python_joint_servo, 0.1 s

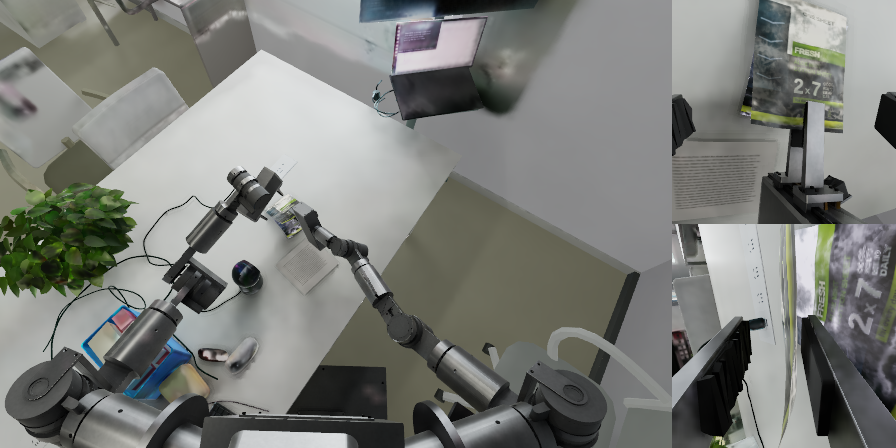R joints 146 -111 -42 -17 -16 16 40, 692 121 79, 65 57 -50, -38 -33 -87, 25. L joints 21 90 -52 -51 -29 99 -102, 673 188 171, 23 -16 -96, 81 -52 28, 96. Camera 38 -46 1321, 44 1 -90, 3 -100 1
right.servo_j([2.551, -1.933, -0.741, -0.301, -0.278, 0.287, 0.697])
right.gripper.move(0.025)
left.servo_j([0.374, 1.569, -0.900, -0.890, -0.507, 1.731, -1.784])
left.gripper.move(0.096)

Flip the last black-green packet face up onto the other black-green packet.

right.servo_j([2.535, -1.937, -0.745, -0.317, -0.247, 0.288, 0.664])
right.gripper.move(0.055)
